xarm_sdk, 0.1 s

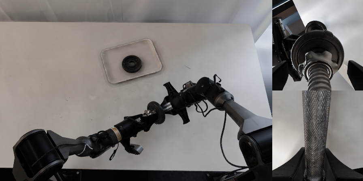R 280 -82 100, -1 53 -85, -85 -45 -27, 25. L 231 -11 128, 53 -78 -34, 24 52 -82, 85. Camera -14 21 930, 41 1 -91, 1 -100 -1
right.set_servo_cartesian([279.9, -82.2, 99.6, -162.3, 27.2, -53.7])
right.set_gripper_position(209)
left.set_servo_cartesian([231.3, -10.7, 128.0, -112.7, 27.9, -156.7])
left.set_gripper_position(722)

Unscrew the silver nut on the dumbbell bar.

right.set_servo_cartesian([279.8, -82.2, 99.6, -162.3, 27.2, -53.6])
right.set_gripper_position(0)
left.set_servo_cartesian([231.3, -10.7, 128.0, -112.8, 27.5, -156.8])
left.set_gripper_position(680)
